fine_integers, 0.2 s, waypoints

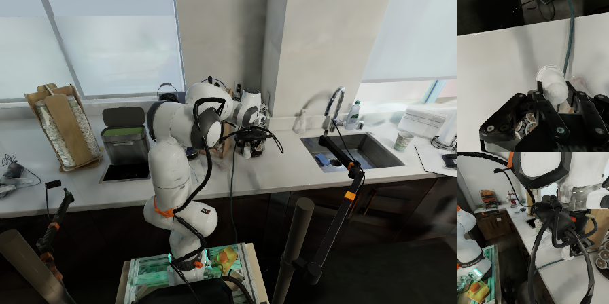R 432 -329 202, 9 -1 -100, 18 98 1, 38. Camera -516 -86 915, 79 -12 -59, -15 -99 0
43225,-32875,20202,2826,30335,35,3812

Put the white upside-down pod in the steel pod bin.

44140,-24063,22629,2704,30484,-49,38
